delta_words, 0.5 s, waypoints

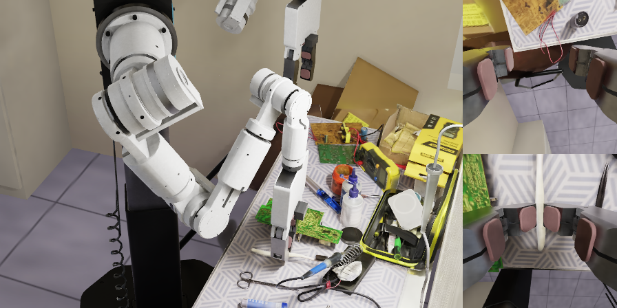R 128 1293 1327, -3 100 2, -37 1 -93, 14. L 200 1155 1903, 0 100 0, -53 0 -84, 101. Base. Camera 1310, 0 60 80, 100 0 0

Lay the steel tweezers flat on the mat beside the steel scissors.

R left 1 down 3 near 2 tipnear 1 open 14 L right 0 close 1 B500500500
